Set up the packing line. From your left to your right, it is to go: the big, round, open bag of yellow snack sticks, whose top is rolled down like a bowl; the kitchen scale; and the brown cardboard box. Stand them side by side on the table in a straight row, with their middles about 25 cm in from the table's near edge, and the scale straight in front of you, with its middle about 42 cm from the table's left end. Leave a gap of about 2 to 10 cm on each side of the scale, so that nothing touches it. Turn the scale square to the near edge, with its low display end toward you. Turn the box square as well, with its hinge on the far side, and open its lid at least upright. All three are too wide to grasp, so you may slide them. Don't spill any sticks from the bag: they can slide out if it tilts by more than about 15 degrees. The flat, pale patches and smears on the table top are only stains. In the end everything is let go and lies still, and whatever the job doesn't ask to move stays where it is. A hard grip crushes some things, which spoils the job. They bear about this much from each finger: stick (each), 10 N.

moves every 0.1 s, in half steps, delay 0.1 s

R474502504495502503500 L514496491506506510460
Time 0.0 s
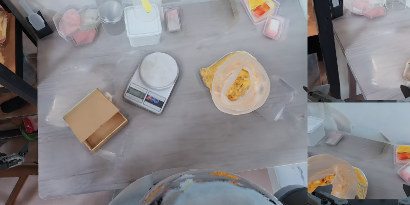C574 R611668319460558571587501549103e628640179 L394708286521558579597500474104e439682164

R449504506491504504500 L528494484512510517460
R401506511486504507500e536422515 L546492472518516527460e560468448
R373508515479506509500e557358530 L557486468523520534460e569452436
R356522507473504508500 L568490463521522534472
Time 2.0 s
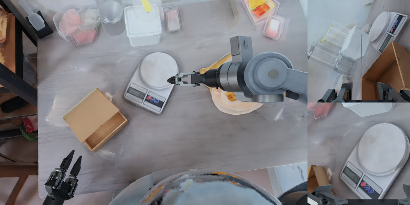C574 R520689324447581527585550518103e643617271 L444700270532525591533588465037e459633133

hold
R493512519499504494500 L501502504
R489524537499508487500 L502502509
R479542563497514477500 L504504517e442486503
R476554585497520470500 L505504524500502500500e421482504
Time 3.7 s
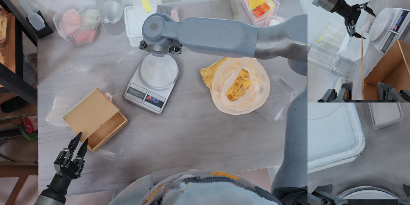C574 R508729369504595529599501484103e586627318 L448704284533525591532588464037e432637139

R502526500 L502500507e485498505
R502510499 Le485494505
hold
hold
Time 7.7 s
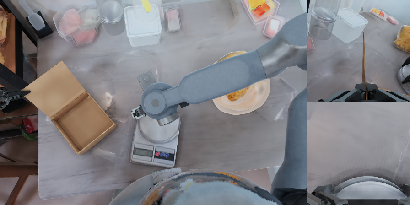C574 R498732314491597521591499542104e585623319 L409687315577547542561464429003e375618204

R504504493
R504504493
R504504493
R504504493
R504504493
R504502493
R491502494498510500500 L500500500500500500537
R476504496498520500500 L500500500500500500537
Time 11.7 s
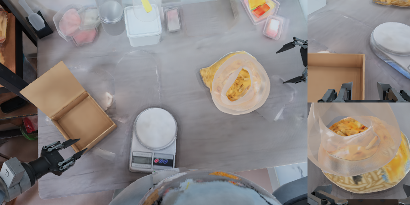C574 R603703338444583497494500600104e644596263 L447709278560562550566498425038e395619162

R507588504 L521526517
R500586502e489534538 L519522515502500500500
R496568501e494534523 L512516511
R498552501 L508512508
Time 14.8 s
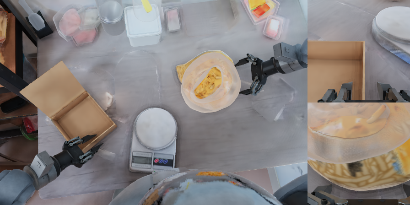C574 R573726337444583502503500600104e640602276 L455727284559562551566500425038e381622183

R495500495
R495500495
R495500495
R495500495
R497500495
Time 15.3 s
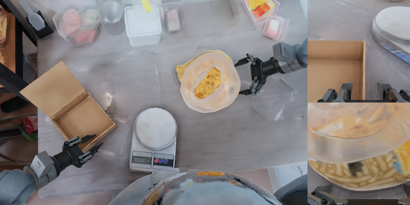C574 R573726337444583501503500600104e640603275 L455727284559562551566500425038e381622183

hold
hold
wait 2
R489500504 L500500500500500502462
R480500507 L500500500500500502462
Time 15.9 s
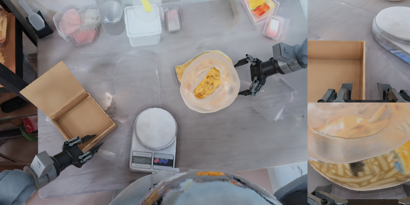C574 R573726337444583501503501600104e640603276 L455727284559562551566500425033e381622183

R466500512 L502500500502502500472
R461498517 L500502500502500500491
R456498520 L498490500
R456498520 L498474500
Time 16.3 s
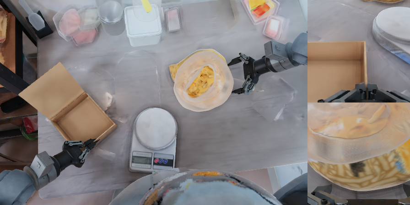C574 R566726338444583501503501600104e637602280 L455727284559562552566500425003e382622182

R456500520 L500452502500502500500
R456500520502498499500 L500440502
R457498518 L499418506502504500497
R455498518 L497404503
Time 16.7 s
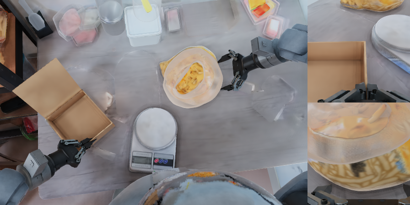C574 R557726342444583500502501600104e632601286 L454717283559563550565499424003e386622174

R455498516500498498500 L496394507504504499497
R455498516 L497396505
R455498516502496499500 L495396505502504500497
R457500515 L495396503502506500497e527524472
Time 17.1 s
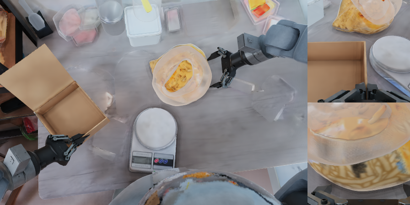C574 R548726344445583499500501600104e628601292 L453697284561563549563499423003e394622164

R460500513500496498500e480508522 L494402507504504501497e519526480
R462500514 L494410509506502501497
R472500512502496499500 L497436505
R481498510 L497456505
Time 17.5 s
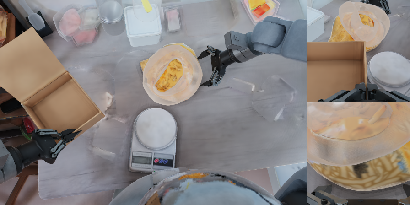C574 R540726345446584498498501600104e624602296 L452679284562562548562499421003e397625160

R491498510 L498478501
R496500509 L500490502e495492503
R500500508 Le495490505
R500500508
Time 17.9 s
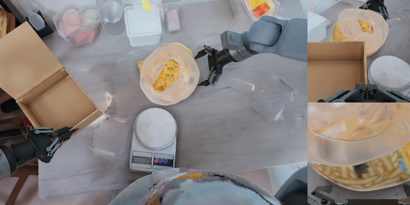C574 R538726345446584498497501600104e622602297 L451675284562562548562500421003e398626159

R500498508
R500498508
R502498507
R501498506
R501498504
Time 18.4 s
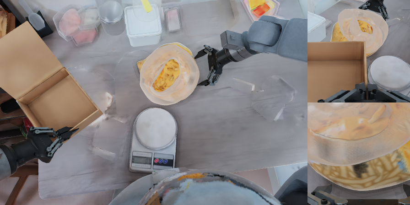C574 R538726345446584498497501600104e622602298 L451675284562562548561500421003e398625159

hold
hold
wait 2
R485500501
R473500502500496498500
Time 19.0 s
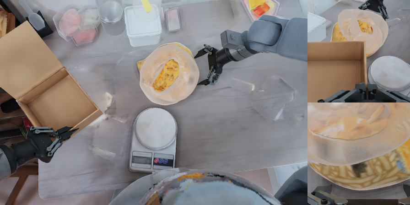C574 R538726346446584498497500600104e622602298 L451675284562562548561500421003e398625159

R453500499500494500500
R445502497498494500500
R440504494498492500500
R437502495500490500500
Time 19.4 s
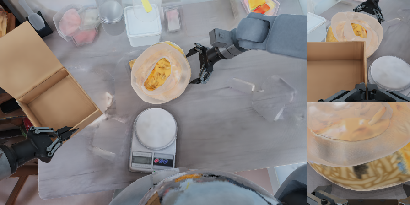C574 R529726347447585497494500600104e616602302 L451675284562562548561500421003e398625159

R439502496500490500500
R442502494498488500500
R442502494498486500500
R440504494498484500500
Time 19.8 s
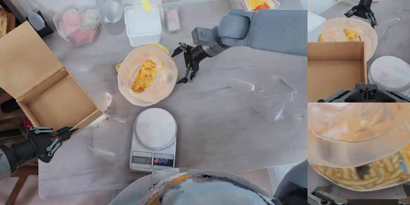C574 R517726347448585493486499599104e608603308 L451675284562562548561500421003e398625159

R438504493498484501500e457520525
R440502492498484501500e458520523
R442504492500482500500
R440502492500482500500
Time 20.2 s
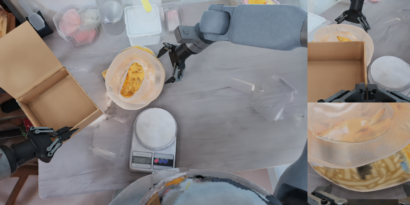C574 R505726346448585487475500597104e598605313 L451675284562562548561500421003e398625159

R440502492500482500500
R442504492500480500500
R442504492498478500500
R440504492498478500500
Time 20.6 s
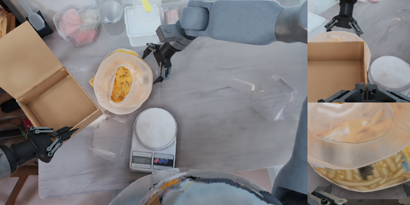C574 R493726345451585480462500592104e587607318 L451675284562562548561500421003e398625159

R441504496500478500500
R441502496500476500500
R442502492500476500500e444536509
R441504490500476500500e447540506
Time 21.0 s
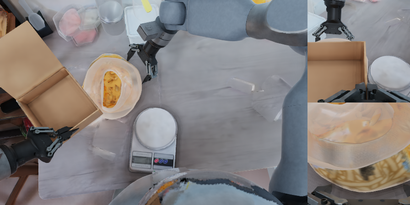C574 R481726344455585472447500585104e573611321 L451675284562562548561500421003e398625159

R443504480498480501500
R444502476500482500500
R452504468500488500500
R454504458500492500500e480522499
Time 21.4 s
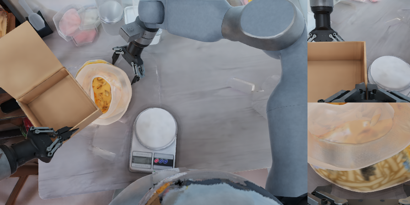C574 R470726341459585466436500577104e563616321 L451675284562562548561500421003e398625159

R463504448e496522499
R461502437
R469504433496500501500
R473504432496502499500
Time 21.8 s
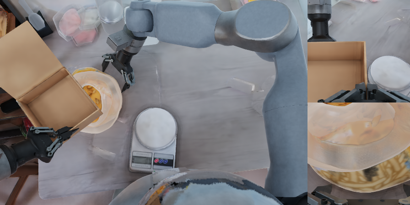C574 R462726333459585466435499576104e561618321 L451675284562562548561500421003e398625159

R477502433496502499500
R480500438498502500500e516518500
R485500449498502500500e518524500
R490502456
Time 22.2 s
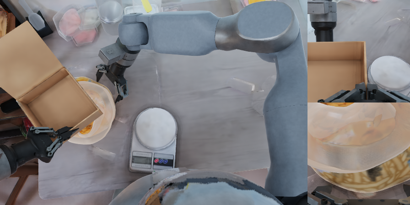C574 R457726324459585468437499578104e562619321 L451675284562562548561500421003e398625159

R496504472
R502504484
R503504488
R503504488
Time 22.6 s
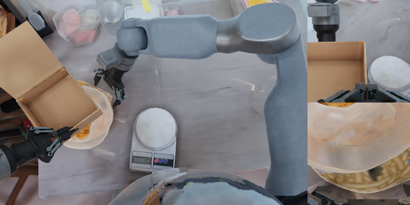C574 R456726321458585467438499578104e563620321 L451675284562562548561500421003e398625159

R502504490
R501502494
hold
hold
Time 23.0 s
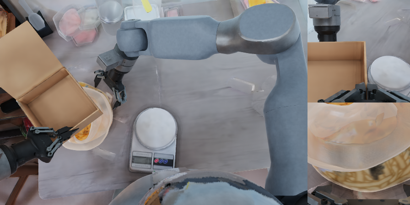C574 R456726319458585467437500578104e564620321 L451675284562562548561500421003e398625159

hold
R518490512
R533480526
R559470530499510504500
R579466523498518508500 Le493482504
R606464505493524511500 L518502504500506500497e482480516
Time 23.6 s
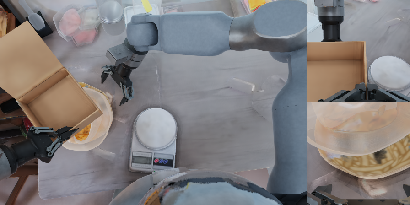C574 R465722323456583467440500580104e574618320 L451675284562562548561500421003e397625160

R617460491493526513500e664492457 L534504504498510501497
R627466477493526513500e672498436 L562502509498514500497
R621468465492524515500 L580502511500518500497
R619480450492520515500 L598502513500522500497
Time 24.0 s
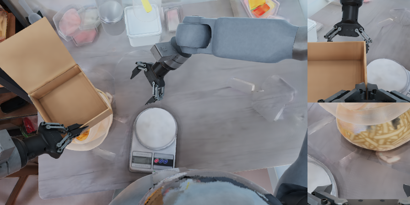C574 R489715321443577472456500590104e605616310 L460675286565563543555500417003e391622168

R618490444495520513500 L605504515500522500497
R614496435495518513500 L610506512500522498497
R613496432495518513500 L613508510500522498497
R612498434497518514500 L615514509498520500497
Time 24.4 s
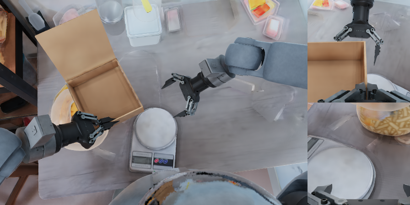C574 R514713310432570478469500595104e632616288 L481676290571562533542501409003e379620192

R612500434497520514500 L617516507498520500497
R608504425495520513500 L618522505500520500497
R605506422495520513500 L615528509500518500497
R593510411495522513500 L611540508498516500497
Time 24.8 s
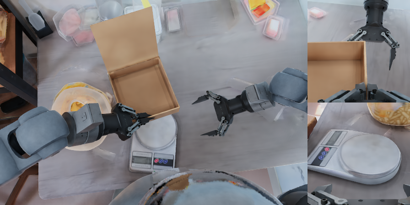C574 R536713295423563486482500598104e648616256 L505680292575562523529501404003e375617228

R584516405497526512500 L610548512498512500497
R570520397497526512500 L604558512498508500497
R560520403498524510500 L600562512498508500497e579518644
R546516429498518508500e477502379 L598568511498508500497e590518632
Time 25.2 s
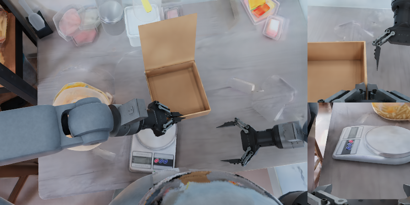C574 R553716276417555498498500600104e651614224 L527690294576562516520501402003e385619263

R532512454499514506500e478514402 L595572514500508500497
R517506490501508502500 L591574514498506500497
R510504500 L587574515498506500497
R505502505 L565572511e584522563
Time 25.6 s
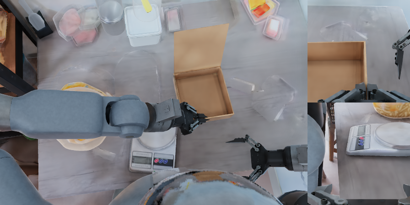C574 R557718266415552503505502600104e648614207 L547703295577562511514501401003e403625285

R505504505e494512482 L547572511e572510550
R505504505e494514480 L529574509
R504502507 L525572508500500500497
R506504501 L516560504e540512520
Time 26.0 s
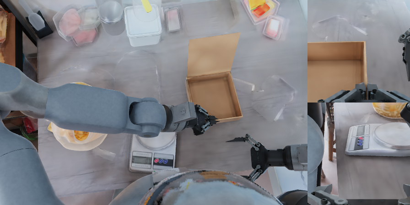C574 R557718267415552503505501600104e647616206 L556717297578562510512501401003e417630294

R504502501 L510544502e536496521
L503532505
L501526504
L501516502
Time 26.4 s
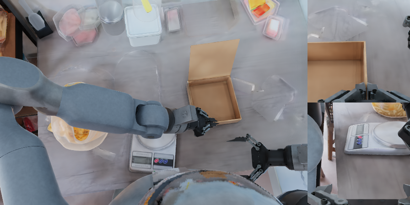C574 R558718267415553504505501600104e647616205 L558726297578562510512501401003e423631297

L502506500e511494507
Le509492506
hold
hold
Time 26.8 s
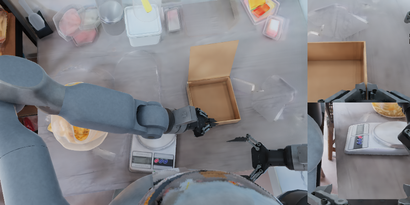C574 R558718267415553504505501600104e647616205 L558727297578562510512501401003e424631298

hold
R500500500500500500460 L502502500500500500522
R500500500500500500460 L502502500500500500522
R500500500500500500460 L502502500500500500518
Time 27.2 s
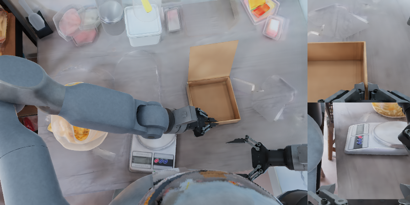C574 R558718267415553504505501600085e647616205 L558727297578562510512501401012e424631298

R500500500500500500460 L500502498498500500506e507492504
R500500500500500500460 L490478498e495470503
R500500500500500500460 L480454499
R489504495500496502463 L466444494
